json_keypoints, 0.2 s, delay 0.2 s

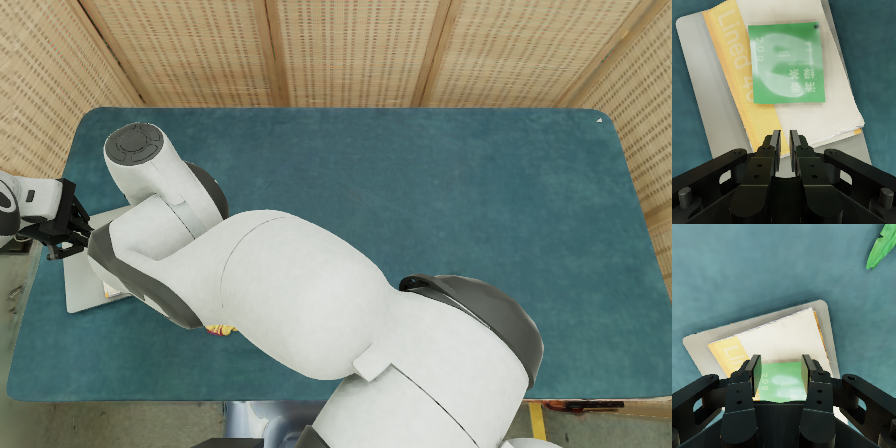R 486 311 113, 1 19 -98, -100 -5 -2, 37. L 472 485 105, 1 -22 -98, -100 -6 0, 10. Camera 211 0 851, 37 0 -93, 1 -100 1
{"right": {"points": [485.0, 287.9, 231.2, 514.8, 312.3, 114.1, 458.2, 309.6, 112.8]}, "left": {"points": [470.4, 511.6, 221.6, 457.1, 484.2, 104.6, 486.9, 486.0, 104.6]}}

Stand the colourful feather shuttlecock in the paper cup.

{"right": {"points": [482.7, 280.6, 225.8, 509.9, 304.5, 107.9, 453.3, 301.6, 107.9]}, "left": {"points": [467.2, 520.2, 224.6, 453.9, 495.4, 107.0, 483.9, 497.2, 107.0]}}
